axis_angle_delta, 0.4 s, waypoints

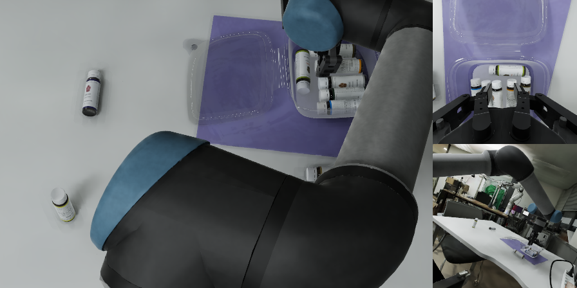R 816 -197 71, 0 0 -100, 100 2 0, 39. Camera 150 -34 1007, 48 0 -88, 1 -100 0

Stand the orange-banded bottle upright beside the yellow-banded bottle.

position: 1.5 -2.9 3.1; gripper: 3.9
